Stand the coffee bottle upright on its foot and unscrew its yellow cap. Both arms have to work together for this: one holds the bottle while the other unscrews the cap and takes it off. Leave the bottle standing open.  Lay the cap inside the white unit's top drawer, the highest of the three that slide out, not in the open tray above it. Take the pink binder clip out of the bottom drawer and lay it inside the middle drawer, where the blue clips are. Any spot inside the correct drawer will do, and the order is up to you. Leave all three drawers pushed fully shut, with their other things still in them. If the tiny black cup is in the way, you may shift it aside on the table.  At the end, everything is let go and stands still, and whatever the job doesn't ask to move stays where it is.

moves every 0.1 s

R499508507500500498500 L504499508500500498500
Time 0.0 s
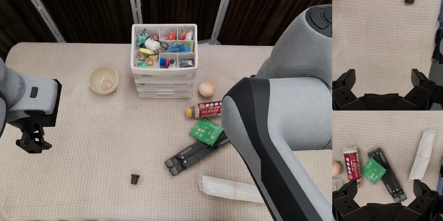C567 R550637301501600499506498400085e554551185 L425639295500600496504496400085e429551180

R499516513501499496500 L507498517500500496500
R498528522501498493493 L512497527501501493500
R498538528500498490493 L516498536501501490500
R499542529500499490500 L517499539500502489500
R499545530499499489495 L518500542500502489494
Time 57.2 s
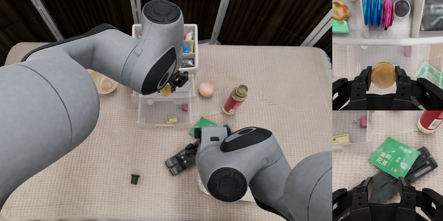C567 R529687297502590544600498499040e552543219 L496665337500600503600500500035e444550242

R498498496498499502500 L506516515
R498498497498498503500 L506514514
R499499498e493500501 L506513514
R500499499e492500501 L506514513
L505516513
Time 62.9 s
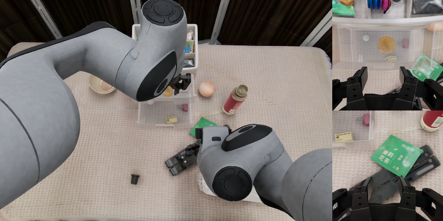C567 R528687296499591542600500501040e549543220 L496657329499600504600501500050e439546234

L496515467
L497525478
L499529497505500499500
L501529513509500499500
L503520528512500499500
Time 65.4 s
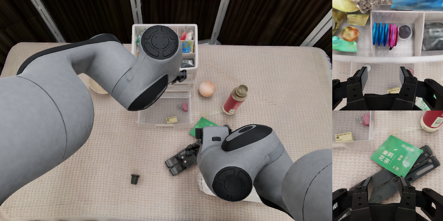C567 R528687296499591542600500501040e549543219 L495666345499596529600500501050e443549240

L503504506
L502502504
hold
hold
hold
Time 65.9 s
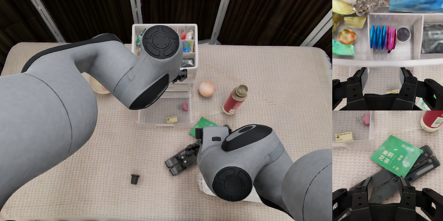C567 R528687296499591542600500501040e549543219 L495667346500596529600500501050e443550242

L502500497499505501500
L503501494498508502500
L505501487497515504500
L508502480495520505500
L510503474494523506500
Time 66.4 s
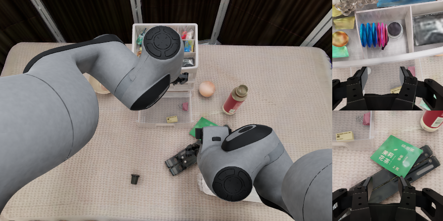C567 R528687296499591542600500501040e549543219 L497667345500596528599504485050e444550242

L510504470493525507500
L508508471493526507500
L507510472493526507500
L507513475494526507500
L506514477494526508500
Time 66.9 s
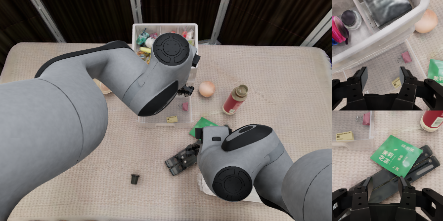C567 R528687296499591542600500501040e549543219 L502671340501597524587511453050e445550242

L507515479495527508500
L508515480495527508500
L508515482496527507500
L509514484497527507500
L509514487498527507500
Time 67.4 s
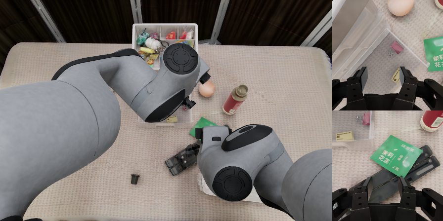C567 R528687296499591542600500501040e549543219 L506677335501598520565515426050e447552244

L509513491499528507500
L508513495500528507500
L507513499501528507500
L507514501502528507500
L507514501502528507500
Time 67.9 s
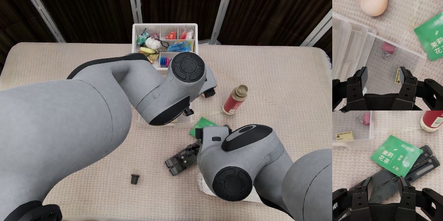C567 R528687296499591542600500501040e549543219 L509682334500598521534520408050e450554248

L508514501502528507500
L508514501502528507500
L508514501502527506500
L508515501501526506500
L507517501500518504500
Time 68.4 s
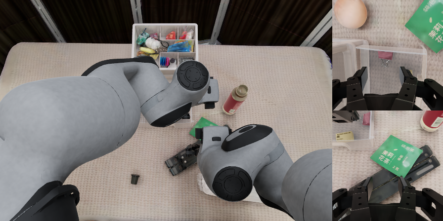C567 R528687296499591542600500501040e549543219 L512689335500597523501523403050e452557252

L505518502499511503500
L504517502499506502500
L503514501499504501500
L503511501
L502508500
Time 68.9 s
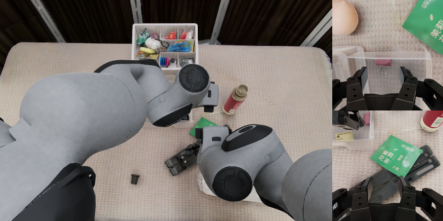C567 R528687296499591542600500501040e549543219 L513695336501598522494522403050e455561257

L502507500499501501500
L501507500
L501507500
L501504499
hold
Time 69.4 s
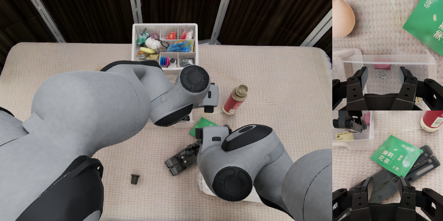C567 R528687296499591542600500501040e549543219 L514698337500598521494521402050e456563259

hold
L500497499
L500497498
L499497498
L499498497
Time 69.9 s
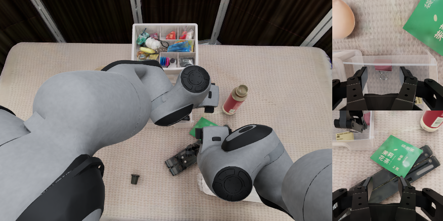C567 R528687296499591542600500501040e549543219 L514699337500598521493521403050e456563259

L499498498
L498498498
L498498498
L498498498
L498498498
L499498498
L499498498
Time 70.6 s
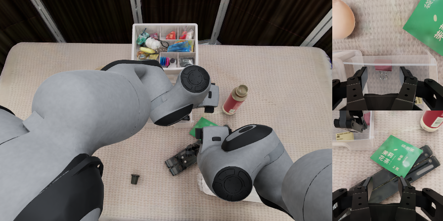C567 R528687296499591542600500501040e549543219 L514699337500598521492521403050e456563259

L498498498
L498499498
L498499497
L498500497
L498500498
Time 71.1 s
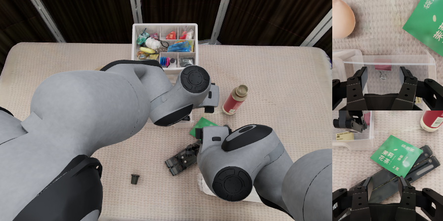C567 R528687296499591542600500501040e549543219 L514698337500598521493521403050e456563259

hold
hold
hold
hold
L502504501498499500500
L503508502
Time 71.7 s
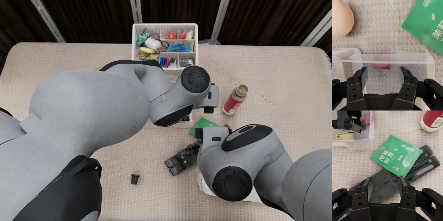C567 R528687296499591542600500501040e549543219 L513698336500598521493521402050e455562259

L504510503497499499500
L505512505
L505515506
L506516506
L507517506
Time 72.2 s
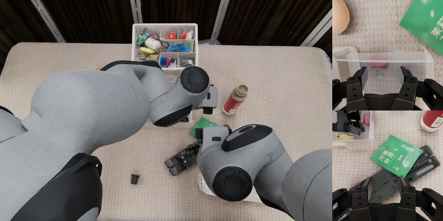C567 R528687296499591542600500501040e549543219 L512700336499598519493519402050e455563259

L508516507
L509513508
L509511508
L509509509
L509508508
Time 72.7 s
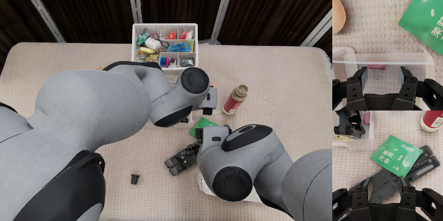C567 R528687296499591542600500501040e549543219 L512702335498598519493518402050e456564261

L509508508
L508508507
L506507505
L505504503
L503502501
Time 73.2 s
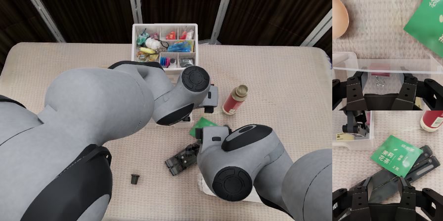C567 R528687296499591542600500501040e549543219 L514704337499598518495518402050e457566262

L501499500
hold
hold
hold
hold
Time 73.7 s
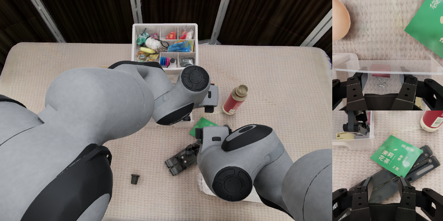C567 R528687296499591542600500501040e549543219 L515704338500598518494518402050e457566263

L499501498
L499502498
L499503498
L499503498
L499503498
L499503498
L499503498
L499503498
L499503498500500500473
L499503498500500500473
L499502499500500500477
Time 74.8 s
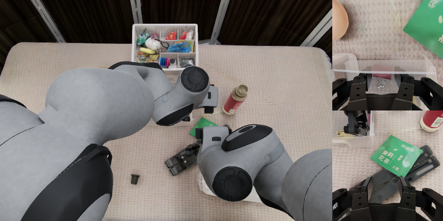C567 R528687296499591542600500501040e549543219 L515704337501598518494518402034e457566263

L499501500501500500486
L499502500500499501492
L498503499500499501493
L498503499500499501493
L498502500
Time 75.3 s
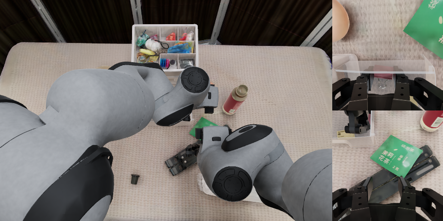C567 R528687296499591542600500501040e549543219 L515704337501598519494519402030e458566262

L498502499
L498502499
L498502500
L498502500
L498502500
L498502499
L498502500
L498502500
L498502499
L498502499
L498502499
L498502499
L498502500
L498492499500499501484
L497482498
L496470497
L495458495
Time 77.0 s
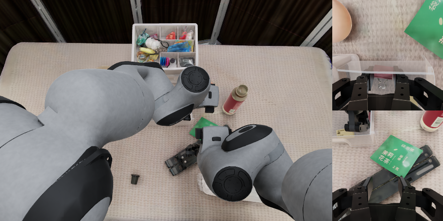C567 R528687296499591542600500501040e549543220 L516702338501598520494520402030e457565261

L488451486497492500490
L480447478495486500490
L472448473494480500490
L466451471493476500490
Re494500500 L463453472493474499490
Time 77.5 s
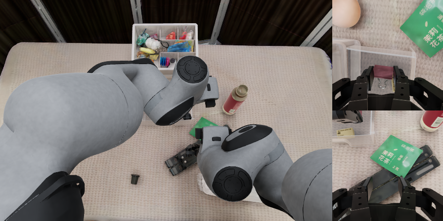C567 R528687296499591542600500501040e549543220 L511690332501599514512514402030e452557253

Re493500500 L461454475493472499490
L459453480494472499490
L458453484494471499490
R500498502 L457452489495472498490
R500498502 L455452492495472498490
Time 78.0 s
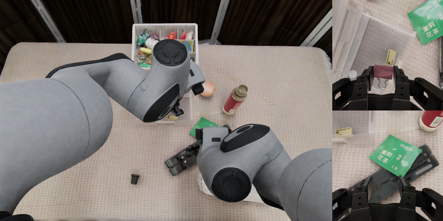C567 R529687296500591542600499500040e548543220 L499678329502600508544506410030e444551244

R499498501 L465462493496479499490
R498499500 L464463495496479499490
R498500499 L464464496496478498490
L469469496496482498490
Re494500500 L465467499496481498490
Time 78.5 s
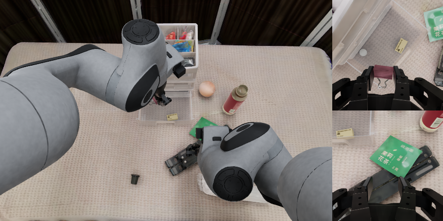C567 R528686296499591542600500501040e548543220 L488669332504600505564501423030e439547238

Re494500500 L462465500496479497490
L467468498496481498490
L465466500496480497490
L463465501495479496490
L469469500495482497490
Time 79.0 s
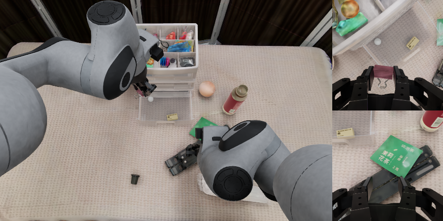C567 R528687296499591542600500501040e546543220 L477663335508600503578496438030e435546234

R493502504 L466467502495481496490
R486504508 L465466504495480496490
R485505509 L471469503495482496490
R475509513499501500500 L470468504495482496490
R469512517e494502530 L470468504494481495490
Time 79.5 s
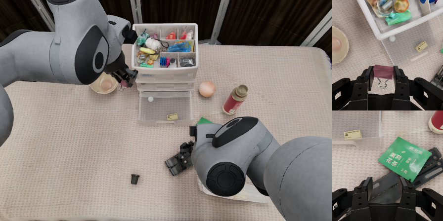C567 R522687298498591542600502501040e546543224 L464656339513599502590489458030e431545232

R468514518499502498500 L472470503495482495490
R466516519498501498500 L471470504494482495490
R465517519498500497500 L471470504494482495490
R466517519498500497500 L472470504494482495490
R477515513498500497500 L481474501495487496490
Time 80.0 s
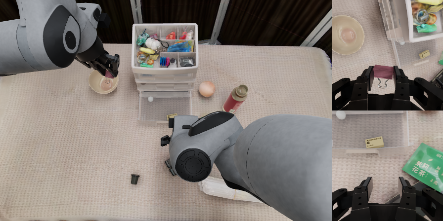C567 R508691305497591541600503500040e544545235 L453650344519598502596482478030e429545232

R479515511498500497500 L484475500495488496490
R482514510498500497500 L487477499495489496490
R483513510498500496500 L487478499495490496490
R484512509499499496500 L487479499495491497490
R488511508499499496500 L489480498495492497490
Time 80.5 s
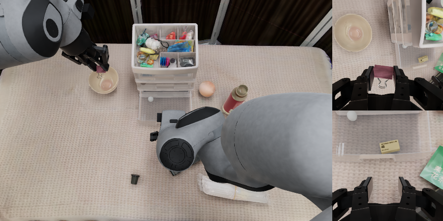C567 R500694308497592539600504500040e545547244 L447647346523597502597478489030e428545232

R492510505499499496500 L493482498496493498490
R495509505499500496500 L495483497496494498490
R496508505499500495500 L495484497496494498490
R496508505499500495500 L495484497496494498490
R496508505499500495500 L494484497496494498490
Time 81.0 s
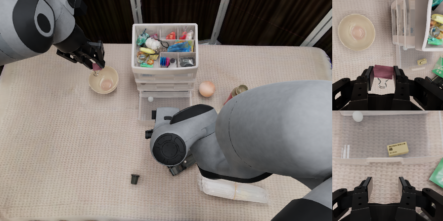C567 R497695310496592538600504500040e545548248 L445645347524597503597476494030e428545232

R497507504499499495500 L494485497495495498490
R500507502500499496500 L496486496496496498490
R502506501500500496500 L498487496496497498490
R504505500500500495500 L500487496496498499490
R505504500500500495500 L500488496496499499490
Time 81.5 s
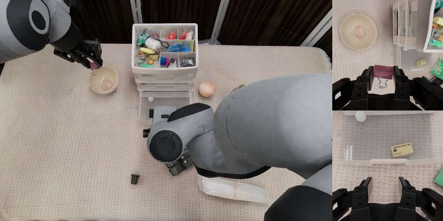C567 R495696311496593537600504500040e545549251 L444645347525597502597475498030e427545232

R505503500500500495500 L500488496496499499490
R505503500500500495500 L500488496497499499490
R504503499500499496500 L500489497497499499490
R504502498 L500493497
R504502498 L501496497
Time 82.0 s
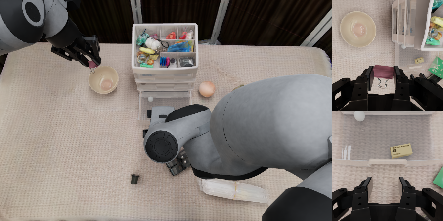C567 R495697312499593538600500501040e545549251 L443642347526597500597474499030e427545232

R504501499 L502499497
R504501499 L502500498
R503500499 L501501498
hold
hold
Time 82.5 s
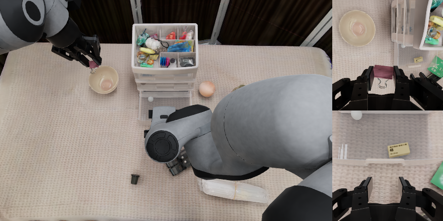C567 R496697311500593537600500500040e545549251 L444641347526597499597474499030e427545232

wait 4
R499499508502500501500
R500499517503500501500
R499499526504500501500
R498500533506500501500
R497502540507500501500
R496505544509500501500
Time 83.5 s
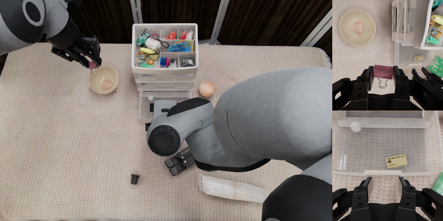C567 R497696319500591542600499501040e546550253 L444642346526597499597474500030e427545232

R496506549510500501500
R495507552511500501500
R495507541509501502500
R494506539508501502500
R494506536508501502500
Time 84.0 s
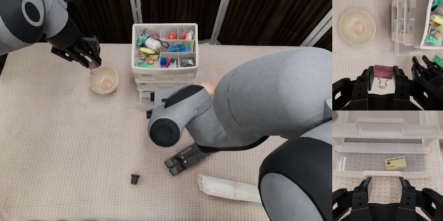C567 R498697332501586551600498501040e547554260 L444641346526597499597474500030e427545232

R494505535508501502500
R494505528507501502500
R494504525505500502500
R495504522504500502500
R495503522503500502500
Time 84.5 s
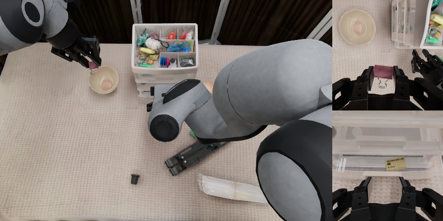C567 R497697339501583555600498501040e548556264 L444641346526597499597474500030e427545232

R495503520503500502500
R495503520503500502500
R495503519
R495503519
R495503517
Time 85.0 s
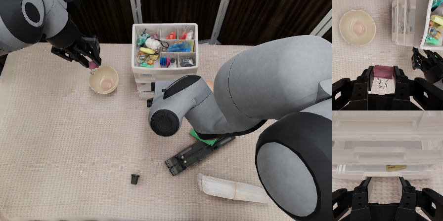C567 R497697343500583556600499500040e549557266 L444642346526597499597474500030e427545232

R495503514
R496503512
R496503510
R496502509
R496502508
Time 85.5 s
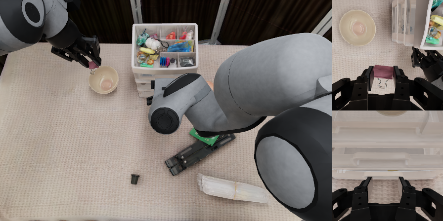C567 R497697345500582557600500501040e549558268 L444642346526597499597474500030e427545232

R497502506
R498501503
hold
hold
hold
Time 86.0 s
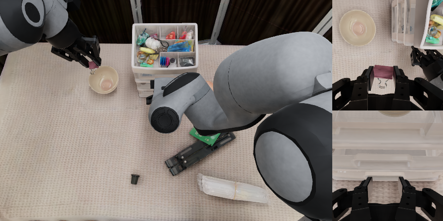C567 R496698347499582557600500502040e549559269 L444642346526597499597474499030e427545232

hold
R500496494
R500493487
R500484485
R501475484
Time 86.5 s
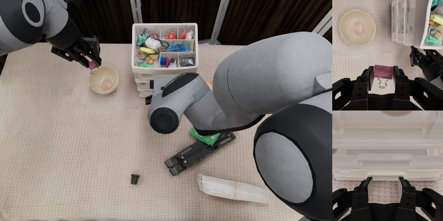C567 R495697346499582558600501501040e549559268 L444642346526597499597474499030e427545232

R503469486
R505465487
R506472487
R506480486
R506488485498499498500
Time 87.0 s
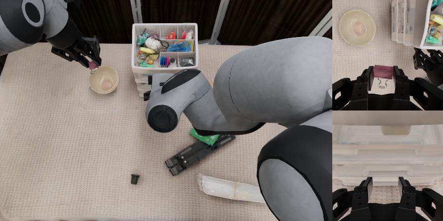C567 R495690347499580560600501500040e548555263 L444642346526597499597474499030e427545232

R506493484497499498500
R505495485497499499500
R505495486497499499500
R505494488
R505494493
